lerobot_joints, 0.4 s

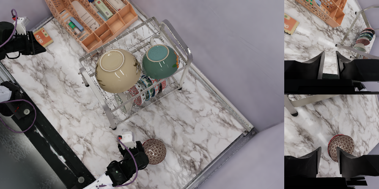R joints -9 64 40 -28 -30 -62, 286 -286 119, 59 42 -69, 78 -52 35, 44. L joints 20 52 59 -50 19 -29, 250 324 241, 75 -5 -65, 41 -74 54, 35. Camera 222 -401 1592, 16 19 -97, 75 -66 0
{"right_j1.pos": -9.1, "right_j2.pos": 64.1, "right_j3.pos": 39.8, "right_j4.pos": -27.6, "right_j5.pos": -30.3, "right_j6.pos": -62.0, "right_grip.pos": 52, "left_j1.pos": 20.2, "left_j2.pos": 52.1, "left_j3.pos": 58.6, "left_j4.pos": -49.6, "left_j5.pos": 18.7, "left_j6.pos": -29.1, "left_grip.pos": 41}

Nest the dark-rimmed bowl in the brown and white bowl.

{"right_j1.pos": 12.6, "right_j2.pos": 49.8, "right_j3.pos": 35.9, "right_j4.pos": -31.8, "right_j5.pos": -12.9, "right_j6.pos": -55.7, "right_grip.pos": 52, "left_j1.pos": 20.2, "left_j2.pos": 52.1, "left_j3.pos": 58.6, "left_j4.pos": -49.6, "left_j5.pos": 18.7, "left_j6.pos": -29.1, "left_grip.pos": 42}
